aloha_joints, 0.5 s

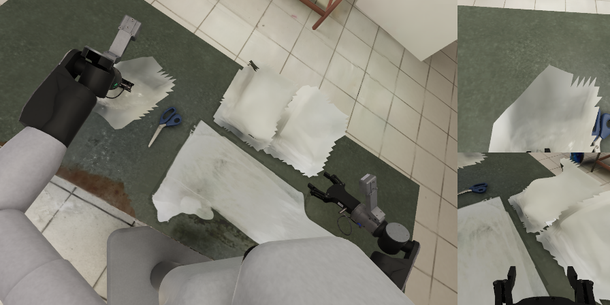R joints -41 17 60 -119 10 25 72, 267 -416 209, 75 34 -57, 42 -91 1, 70. L joints -60 36 62 -73 -71 62 6, 603 183 162, 43 -21 -88, -45 -89 -1, 18. Camera 134 198 959, 28 -37 -89, -12 -93 35
[-1.047, 0.629, 1.086, -1.267, -1.233, 1.077, 0.110, 0.25, -0.720, 0.292, 1.048, -2.070, 0.181, 0.431, 1.262, 1.00]

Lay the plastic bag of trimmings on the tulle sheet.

[-1.071, 0.652, 1.221, -1.525, -1.315, 1.076, 0.143, 0.00, -0.720, 0.292, 1.048, -2.070, 0.181, 0.431, 1.262, 1.00]
